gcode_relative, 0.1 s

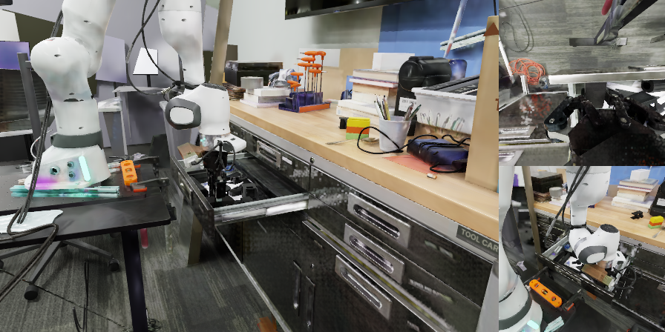R 357 -127 -185, -2 0 -100, -1 100 0, 44. Camera 135 -1100 257, 30 90 -31, 95 -32 0

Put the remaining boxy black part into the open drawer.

G91 G1 X-0.3 Y0.0 Z0.4 A0.0 B0.0 C0.0 S4.2
